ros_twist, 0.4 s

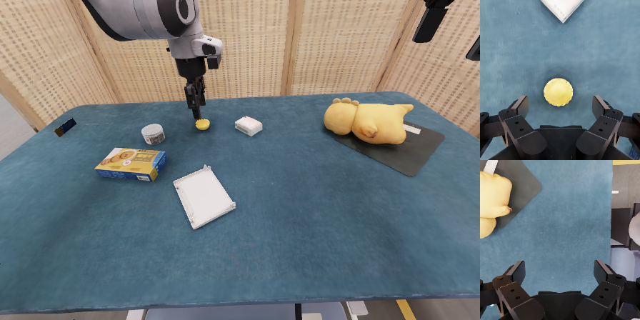R 328 -247 292, -2 1 -100, -100 2 2, 85. L 593 148 71, 0 -1 -100, -100 -2 0, 80. Camera 54 -6 356, 73 5 -68, 3 -100 -4

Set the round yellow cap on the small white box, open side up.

right_twist: {linear: {x: 0.000, y: 0.000, z: 0.000}, angular: {x: 0.00, y: 0.00, z: 0.00}}
right_gripper: {position: 0.085}
left_twist: {linear: {x: 0.006, y: -0.003, z: -0.028}, angular: {x: 0.00, y: 0.00, z: 0.00}}
left_gripper: {position: 0.080}
